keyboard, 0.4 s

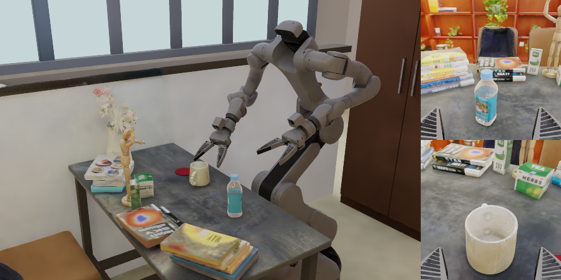R -18 787 1859, -46 60 -66, -82 -1 57, 119. L 238 669 1634, -76 37 -53, -57 0 82, 119. Camera 868, 0 34 94, 100 0 0

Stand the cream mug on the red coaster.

R> a4 s2 k1
